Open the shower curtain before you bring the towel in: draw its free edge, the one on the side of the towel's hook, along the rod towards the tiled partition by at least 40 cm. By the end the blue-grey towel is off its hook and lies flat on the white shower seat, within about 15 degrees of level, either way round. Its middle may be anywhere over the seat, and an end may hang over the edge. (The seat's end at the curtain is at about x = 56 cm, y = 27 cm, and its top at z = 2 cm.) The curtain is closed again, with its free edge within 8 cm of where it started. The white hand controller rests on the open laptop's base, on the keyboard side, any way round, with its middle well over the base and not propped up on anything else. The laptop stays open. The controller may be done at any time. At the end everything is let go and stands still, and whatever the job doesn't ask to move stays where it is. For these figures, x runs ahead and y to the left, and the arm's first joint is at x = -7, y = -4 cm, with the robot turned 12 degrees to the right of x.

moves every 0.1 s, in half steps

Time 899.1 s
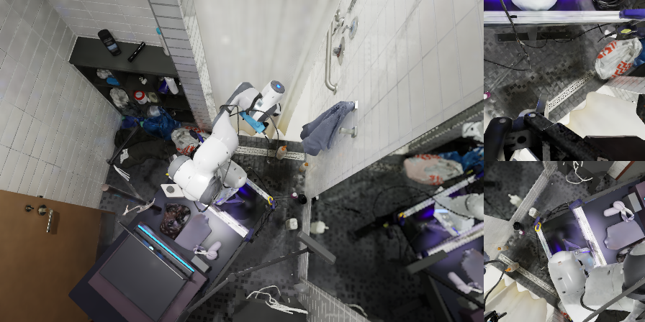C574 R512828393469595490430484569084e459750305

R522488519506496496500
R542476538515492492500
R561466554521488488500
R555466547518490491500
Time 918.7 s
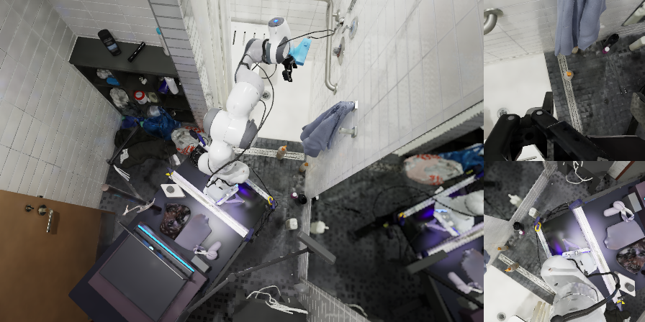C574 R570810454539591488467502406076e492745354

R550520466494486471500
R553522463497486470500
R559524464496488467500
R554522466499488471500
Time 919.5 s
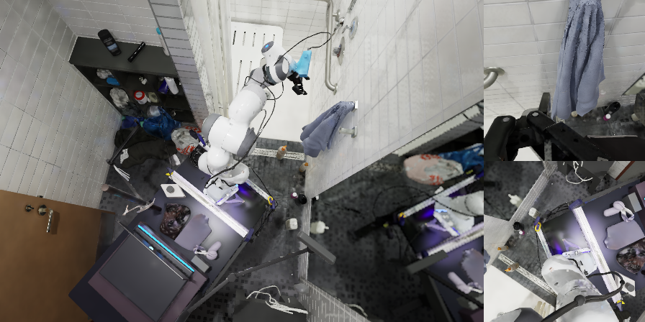C574 R590817441569571486478502402081e491743347

R561522465498488468500
R555518469498490472500
R558522468497488470500
R557518470497490470500
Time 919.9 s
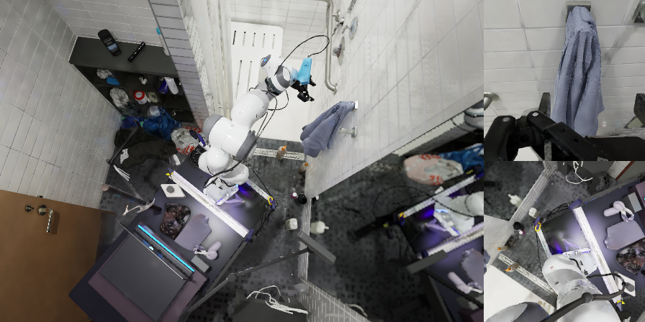C574 R600820434581558487483501401081e491743346

R553518472498490472500
R536514484500492482500
R532512489500492487500
R529508494500494487500
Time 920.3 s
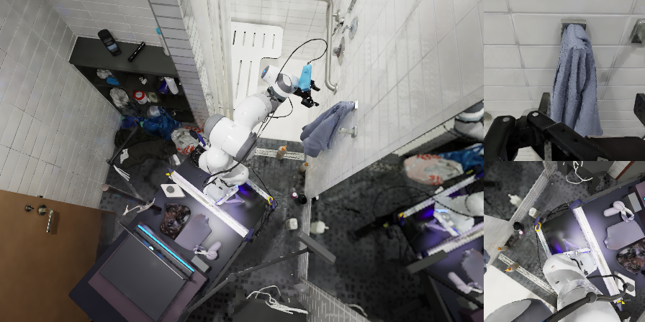C574 R606822429587548488487500401081e492743345

R531508495500494487500
R530510497501494489500
R527512500502494492500
R525510503502496492500
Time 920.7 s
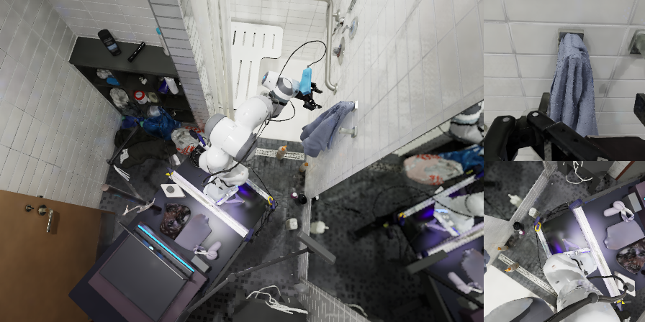C574 R609823427590542489489500401081e492743345

R522510504502496492500
R522510504502496492500
R522510504501496494500
R520508505
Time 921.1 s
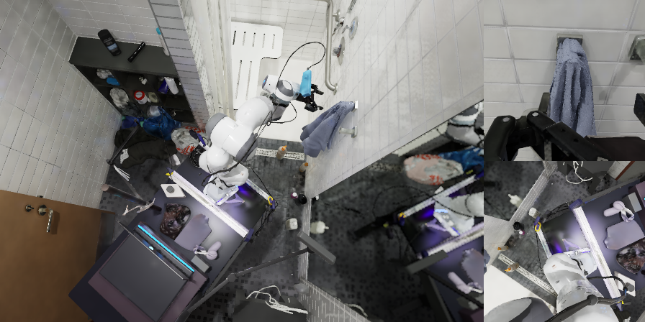C574 R611824425592538490490499401081e493743346

R515506510
R512504512
R509504513
R509504513
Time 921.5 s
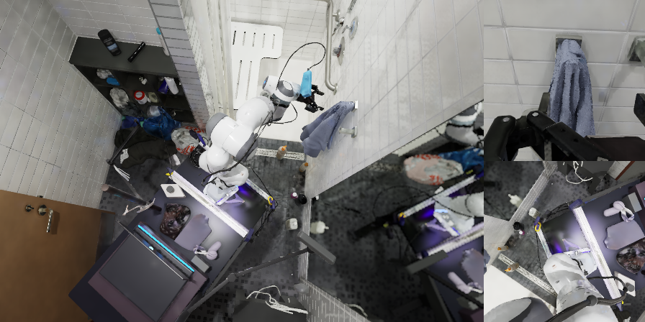C574 R611824425592537490490499401081e493743346

R509504513
R510502511
R510500511
R509498509
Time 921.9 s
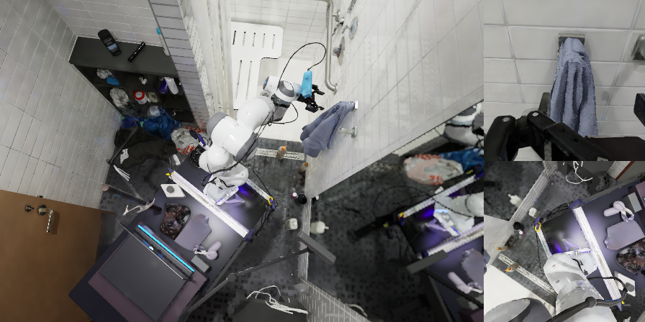C574 R612825426592538491491500400081e494743346

R505498507
R502498505
hold
hold
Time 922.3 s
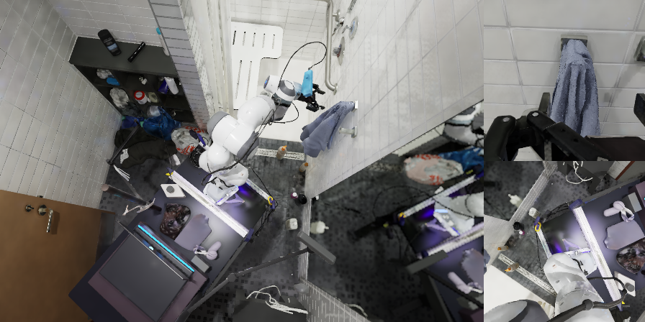C574 R613824427592538492491500400081e494744348

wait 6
R500500496
R526514497
R552526498500504500500
R574538502
R590544506500504500500
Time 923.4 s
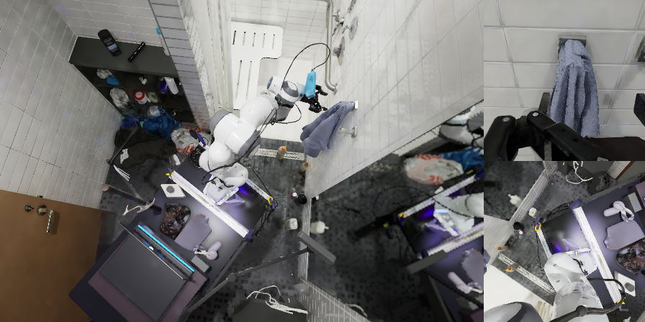C574 R617826426592538490489500401081e496744349

R598548509
R594544512499504497500
R588538511
R576532512
